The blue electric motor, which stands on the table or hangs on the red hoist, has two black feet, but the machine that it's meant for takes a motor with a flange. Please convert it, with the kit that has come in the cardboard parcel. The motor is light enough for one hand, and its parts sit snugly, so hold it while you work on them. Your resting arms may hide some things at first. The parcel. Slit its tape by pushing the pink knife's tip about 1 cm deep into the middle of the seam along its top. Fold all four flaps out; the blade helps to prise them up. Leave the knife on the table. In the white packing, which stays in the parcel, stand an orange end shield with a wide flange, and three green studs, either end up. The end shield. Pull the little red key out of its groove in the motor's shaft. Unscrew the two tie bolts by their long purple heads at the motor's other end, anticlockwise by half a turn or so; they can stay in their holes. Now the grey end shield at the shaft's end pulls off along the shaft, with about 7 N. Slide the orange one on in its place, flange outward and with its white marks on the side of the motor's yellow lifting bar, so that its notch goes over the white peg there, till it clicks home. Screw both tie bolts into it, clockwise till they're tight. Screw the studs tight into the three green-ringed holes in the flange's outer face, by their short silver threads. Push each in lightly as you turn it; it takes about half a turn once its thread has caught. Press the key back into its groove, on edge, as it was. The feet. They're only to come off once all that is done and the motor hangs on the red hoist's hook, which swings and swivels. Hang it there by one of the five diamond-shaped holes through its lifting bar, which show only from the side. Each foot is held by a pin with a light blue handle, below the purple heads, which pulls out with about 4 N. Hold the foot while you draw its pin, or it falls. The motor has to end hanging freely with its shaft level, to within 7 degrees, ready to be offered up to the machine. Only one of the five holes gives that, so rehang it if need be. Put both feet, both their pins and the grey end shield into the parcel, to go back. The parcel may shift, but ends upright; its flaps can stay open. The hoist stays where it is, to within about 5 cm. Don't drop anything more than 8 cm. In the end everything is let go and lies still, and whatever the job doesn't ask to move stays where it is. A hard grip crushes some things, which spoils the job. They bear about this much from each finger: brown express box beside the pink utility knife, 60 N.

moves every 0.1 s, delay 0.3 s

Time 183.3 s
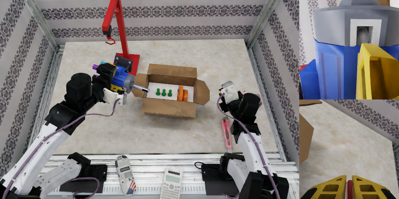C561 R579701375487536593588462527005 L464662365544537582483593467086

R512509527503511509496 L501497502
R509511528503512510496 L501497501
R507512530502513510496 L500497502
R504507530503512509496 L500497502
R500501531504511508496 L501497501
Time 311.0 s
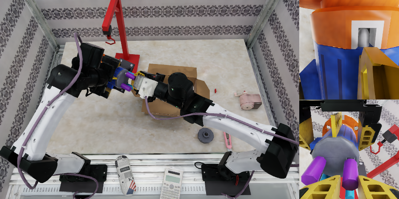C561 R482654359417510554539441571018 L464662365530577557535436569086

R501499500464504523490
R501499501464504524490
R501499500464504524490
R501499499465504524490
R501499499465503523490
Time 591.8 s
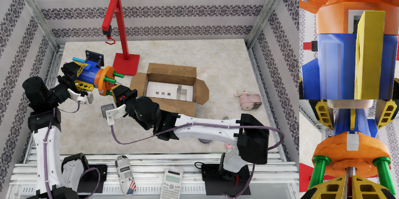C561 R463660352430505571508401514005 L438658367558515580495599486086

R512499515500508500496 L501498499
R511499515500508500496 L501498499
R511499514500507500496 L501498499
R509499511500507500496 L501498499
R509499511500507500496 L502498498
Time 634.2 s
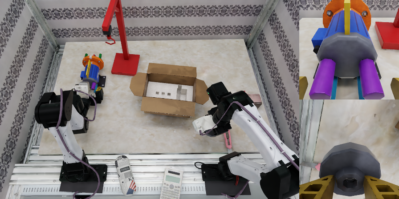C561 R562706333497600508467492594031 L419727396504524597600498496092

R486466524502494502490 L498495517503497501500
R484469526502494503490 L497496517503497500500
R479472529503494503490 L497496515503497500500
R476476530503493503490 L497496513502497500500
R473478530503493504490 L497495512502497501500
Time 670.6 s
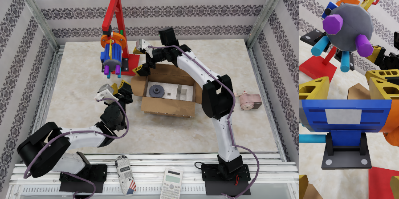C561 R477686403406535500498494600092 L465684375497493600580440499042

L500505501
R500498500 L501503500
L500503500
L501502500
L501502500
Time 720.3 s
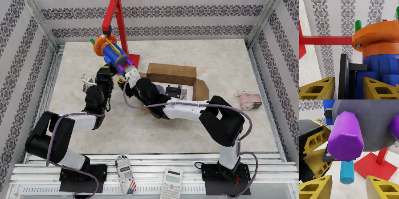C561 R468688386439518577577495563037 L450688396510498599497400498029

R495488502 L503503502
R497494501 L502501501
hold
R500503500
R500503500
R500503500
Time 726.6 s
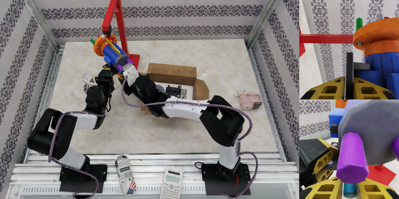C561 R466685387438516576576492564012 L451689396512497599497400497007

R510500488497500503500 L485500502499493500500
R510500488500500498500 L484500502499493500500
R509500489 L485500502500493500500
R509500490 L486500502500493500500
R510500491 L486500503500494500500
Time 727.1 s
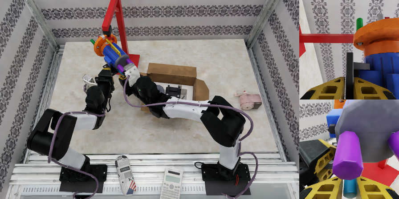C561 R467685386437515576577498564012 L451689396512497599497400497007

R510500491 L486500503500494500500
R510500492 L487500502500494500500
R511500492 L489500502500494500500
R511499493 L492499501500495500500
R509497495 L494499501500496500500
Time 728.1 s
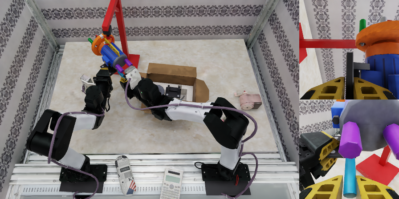C561 R468686383436517575575496566012 L448689397508498600497400498007

R503496503 L497499501
R503496503 L497499501
R503496503 L497499501
R503496503 L497499501
R503497503 L497499501
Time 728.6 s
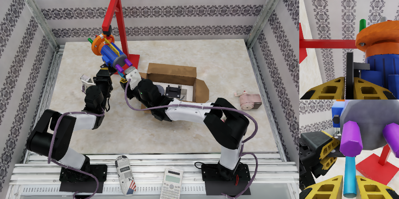C561 R468686382436517575576496565012 L448689397508498600497400498007

R503497503 L497499501
R504497502502502500500 L499499501501499500500
R505497500502502499500 L501499501501500500500
R506497499503502498500 L504499501501502500500
R507497498504502497500 L506500502501503500500
R507497497503502498500 L508500502501504500500
R508497496 L509500502501504500500
R507497496500501502500 L509500502501504500500
R507497496498501505500 L509500502501504500500
R505497497497501506500 L509500502501504500500
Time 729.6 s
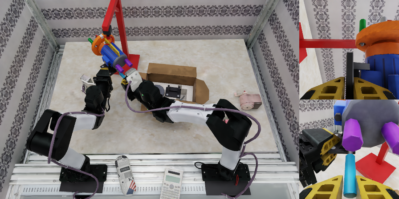C561 R470686380437517576576492565012 L448689396508498600497400498007

R505497497496501507500 L509500502501504500500
R505497497496501509500 L508499502501504500500
R503494498497500508500 L508495501502504500500
R500491500498500508500 L508491500503504500500
R496492501499498507500 L508490500503504499500
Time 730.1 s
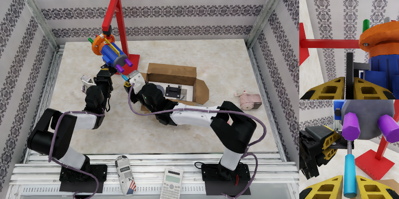C561 R473687378438519576576495564012 L448691397508500600498400500007

R490497497499495505500 L509490499503504499500
R488498495499493504500 L509490499503504499500
R487498494499493504500 L509490500503504500500
R487498494500493504500 L507490500503504499500
R487498495500493504500 L506490500503503499500
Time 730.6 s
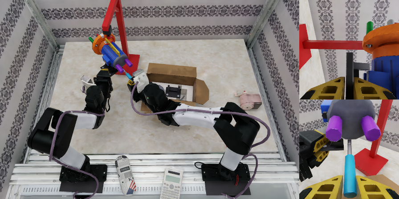C561 R477685379442518580581498559012 L448692397508500600498400501007

R488498495500493503500 L505491500503502500500
R489500496500494502500 L503492500
R491501497500496501500 L502493500
R494501499 L502494500
R496501500 L501494499
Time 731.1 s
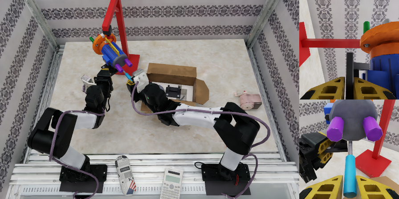C561 R476684378440516578579501561012 L449691397509500600498400500007

R498503501 L500495499
R499504501 L499496499
R500504501 L499496499
R500503501 L499497499
R500503501 L499497499
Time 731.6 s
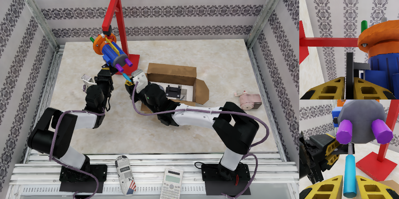C561 R474684378437514576577502564012 L449690397510499600498400499007

R500503500 L499497499
R501503500 L499498499
R501504500 L499498499
R502504500
R501504500
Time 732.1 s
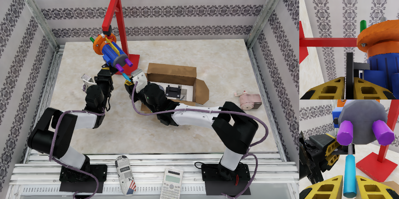C561 R473684378437514576577502564012 L449690397510498599499400499007

R502504500
R502504500
R502504500
R502504500
R505505498501500496500
R507506495502501494500 L501499499
R510507492504501492500
R514508489505501490500 L501499499500501499500
R517508487504501491500 L501500499
R517508485502501494500 L500500499
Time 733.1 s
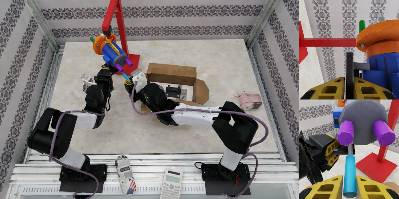C561 R473683378437514576577501564012 L449690397510498599499400498007

R515509485500501496500
R513508487 L498502500
R512504488499500499500 L499505500
R510494487 L499505500
R510488486501499505500 L499505500
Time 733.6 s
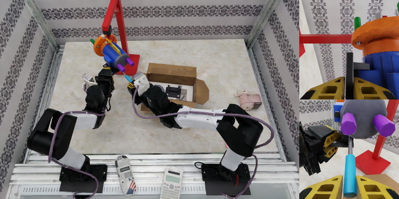C561 R477686375439517577578494563012 L451688397512497599498400497007

R508487488502499505500 L499505500
R506489490502499505500 L499504500
R504489492502500505500 L499504500
R504489492502500505500 L499504500
R503488493502500505500 L500504500
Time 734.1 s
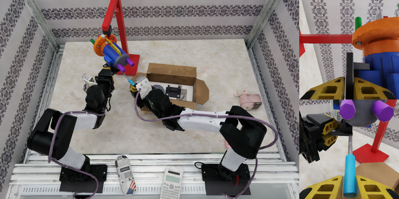C561 R480688373439520577577493563012 L451688397512497599498400497007

R503488493502499505500 L500504500
R503487495502499505500 L500504500
R501488497502500505500 L500504500
R499490499502500504500 L500504500
R498495499 L500504500
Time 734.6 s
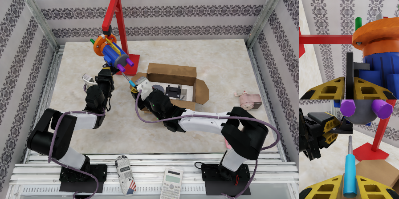C561 R481688372439520577577494563012 L451688397512497599498400497007

R500498500 L500504500
L501504500
L501503500
L500503500
L500503500
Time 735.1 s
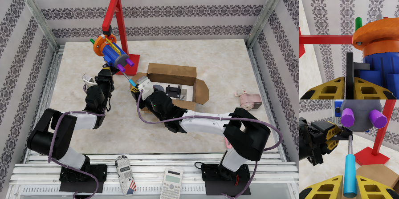C561 R481685371438516577578496563012 L451689397511497599497400497007

L500503500
L500503500
L500503501
L501503500
L501503500
L500503500
L499503501
L500503501
L501502500
L501502500
L500502501
R503500497 L500504501
R505499494 L500507501
R510496489497502499500 L501511501
R512492485495503498500 L501515500
R514493484489507496500 L500513495
R516499486484510493500 L499508490503501499500
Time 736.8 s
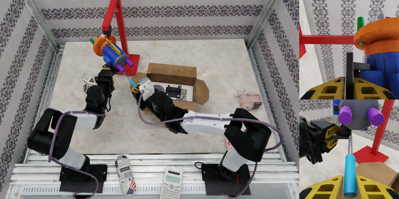C561 R482686370439517577578496562012 L451690397511498599498400498007

R518504491480513490500 L497501480505501499500
R520501494478515489500 L497496472506501499500
R525499494477516489500 L497492467506503501500
R530500492476516489500 L498483466508506503500
R536501490476516488500 L498473470511511507500
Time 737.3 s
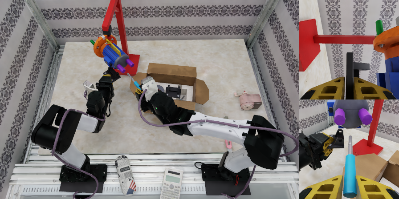C561 R487681365446527580583501556012 L449700393511504599499400504007

R540502489476516487500 L500474474510516512500
R545502489475517486500 L505478478509521517500
R549501489475517486500 L511485479506524520500
R553504490475517485500 L518493479502526523500
R556511492474518484500 L521499478500527524500
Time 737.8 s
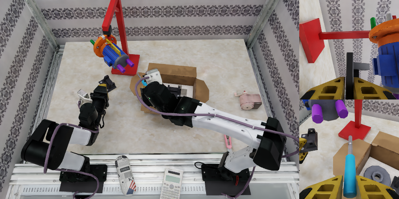C561 R494675363462550578592507540012 L445698381517501599505400500007

R555518492472517483500 L523501479499527524500
R552522490471516483500 L523501480498527524500
R551525489470515484500 L524497483499528523500
R550526488470514485500 L524489485501528522500
R546533489470514486500 L525486485502528522500
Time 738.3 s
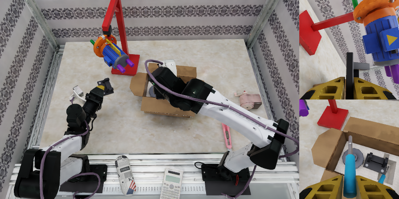C561 R510669362482569570598507518012 L446694374538503592527404492007

R541538490470514486500 L526486484502528522500
R532546491471513487500 L525486483503527522500
R525550492473512489500 L524486483503526521500
R518544492477510491500 L523486482503526521500
R514539491480508492500 L523485482503526520500
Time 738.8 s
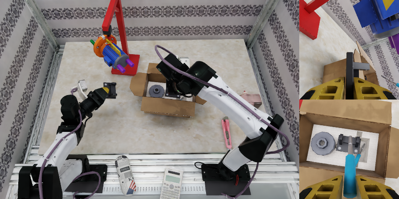C561 R526676364503586551600498498012 L452691370559517579547413484007

R511531489484505493500 L523485482502526520500
R511524487486503493500 L523489482501526520500
R510518487488502494500 L523491480500527520500
R510515489489502494500 L522492478500527519500
R510515489489502494500 L520491477500526518500
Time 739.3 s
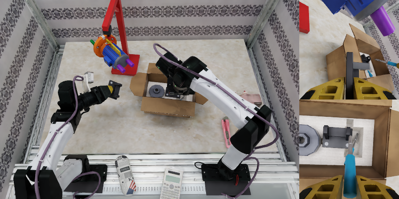C561 R528686365510592538599494489012 L458686368570532564562428468007

R511515489489502494500 L518492477500524516500
R510513489490501494500 L515493478500520512500
R509508490493501495500 L512494480499518510500
R506504492495500496500 L510494482499516510500
R505501495497500498500 L510492485500515510500
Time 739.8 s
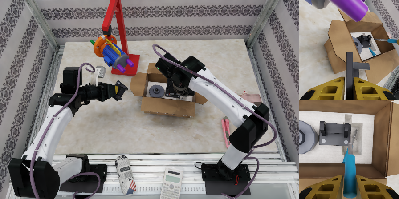C561 R529688364512594533599492488012 L464683365574549545567444452007

R502500497 L508492487501512508500
R501499500 L506493487500511507500
L505493488500510506500
R499499502 L504493490500508504500
R499499502 L504493491500506502500
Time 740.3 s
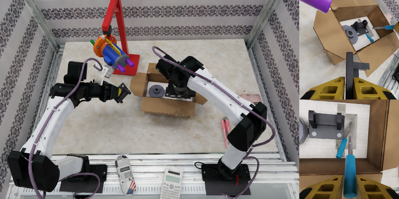C561 R531690362516595528598487488012 L467682361574558534565452441007

R499499501 L503494492499504501500
R499499501 L503492493500504500500
R499499502 L503491494500504499500
R499499501 L504491495500504499500
R499499501 L504492496500503499500
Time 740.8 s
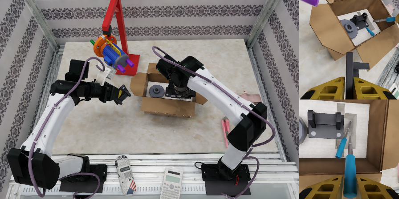C561 R531690362516595527598487488012 L467682360572562530565454439007

R499499501 L504495496
R499499501 L503498496
R499499501 L502499497
R499499501 L502498499
R499499501 L502498499
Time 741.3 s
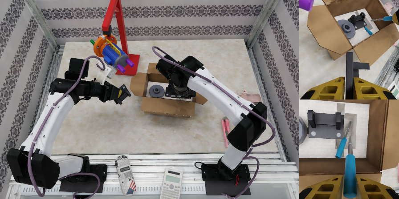C561 R531690362516595527598487488012 L467680359572563529564456437007

L501498500
R499499501
hold
hold
hold
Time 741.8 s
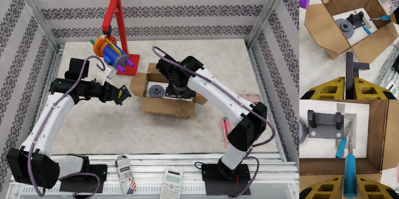C561 R531690362516595527598487488012 L468680358573562528563454437007

hold
R501506504
R503512507
R506522513
R507528515
R505523512
R501521512
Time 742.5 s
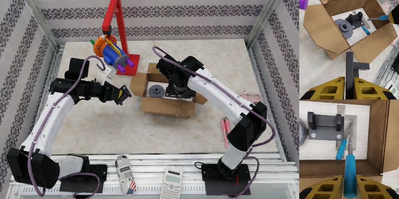C561 R532692363516595528598487488012 L468680358574562528562454437007

R499519511
R500520510
R500518508
R500518507
R500517506
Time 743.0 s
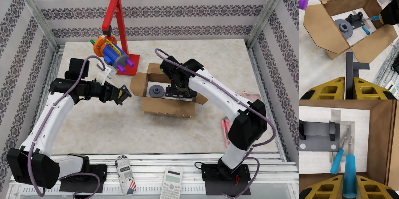C561 R534699367516595528598487487012 L468680358574562528562454437007

R500517505
R501516504
R501516503
R501516503
R500515502499500499514
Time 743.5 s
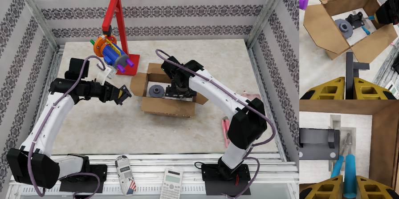C561 R535702370516594529598488487012 L468680358574562528562454437007

R500513501499500499511
R500511500499500499507
R500509500
R501509500
R501509499
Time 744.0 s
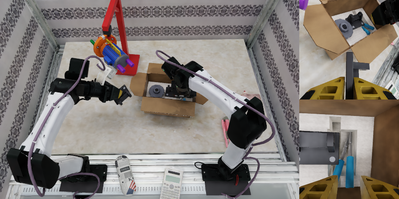C561 R535704371515594529598488487024 L468680358574562528562454437007

R501508499
R500505499
hold
hold
hold
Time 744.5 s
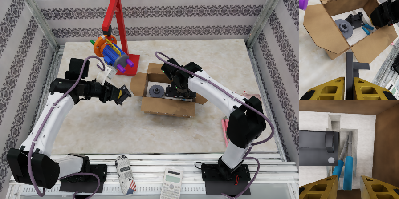C561 R535706371516595528598487488024 L468680358574562528562454437007

hold
R500494498
R499488497
R499474494
R499459492501499501500
R500461492
R508460487503497501500
R516458483504496501500
R519453483506495502500
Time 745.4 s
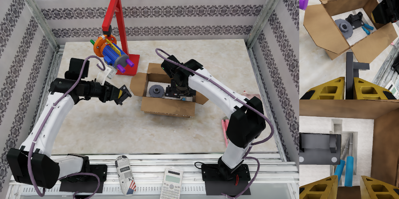C561 R534701372515594530599488487024 L468680358574562528562454437007

R528451483509493503500 L503499500501501500500
R535456483510492503500 L506497500501503500500
R543462483510492503500 L508496500502504501500
R535474486508494502500 L507497500502503501500
R531479487507492503505 L513496499502506502500
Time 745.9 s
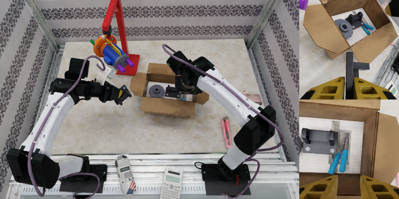C561 R538690368511593536599492492024 L468680358574562528562454437007

R530482488507491503505 L519495500502508502500
R536481488509491504500 L525493501503510503500
R528478491510492505500 L519497500502508503500
R526477492511490506500 L523499502503509504500
R526478493511489506500 L529500505504510506500
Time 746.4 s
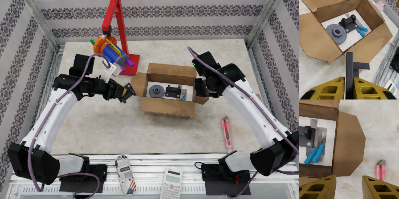C561 R555683362508590542600493496028 L474677359576561524557457430007

R531479491512489505500 L537499507504513506500
R523478492512489505500 L538502509505513507500
R512479495511488504500 L537505511505512507500
R505481498510488504500 L536509511505512508500
R500486500508490503500 L524510507503508507500
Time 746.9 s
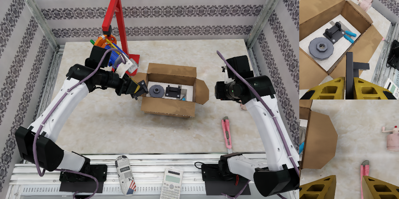C561 R571678358504587550600496498028 L488674361578561514544462418007

R497486501508492503500 L523513508503508507500
R493487502508493502500 L525516509503509507500
R494487502508495502500 L534517512504512508500
R495487502508497502500 L523518507503509507500
R495487502508497503500 L520523506503509508500
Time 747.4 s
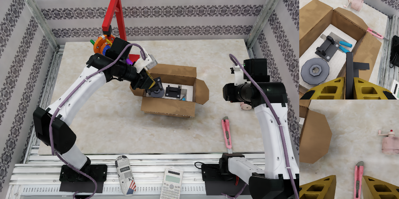C561 R576676356499585552600498505028 L502674366577563506531470410007

R496488502507498502500 L518526505503511508500
R497493502504499502500 L523527509504512508500
R499497502 L520533506504513508500
R499499502 L512535501502511509500
L506530499502509508500
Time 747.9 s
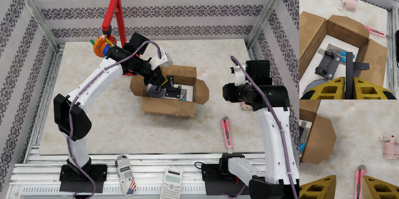C561 R574674356496582557600499509028 L515678371576565499518478404007

L503525499502508507500
L502522499502506506500
L500519498501504506500
L499519497500504506500
L499519497499503506500
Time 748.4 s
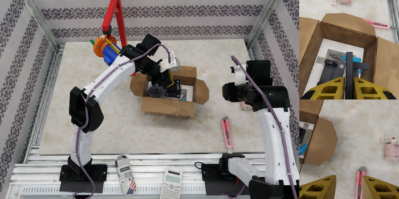C561 R574673357495581558600500509028 L521686374572569492505483402007

L499521498499503506500
L499522497499503507500
L499521497498503506500
L498517496498502506500
L497515496498501506500
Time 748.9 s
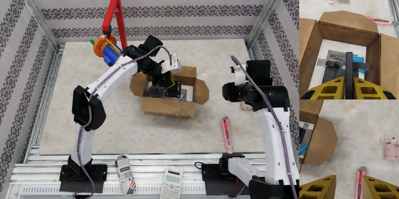C561 R574673357495581558600500509028 L522689374571570491500487401007

L496512496497500505500
L496512496497500505500
L496513496497499505500
L496513496497499505500
L497512496497499505500
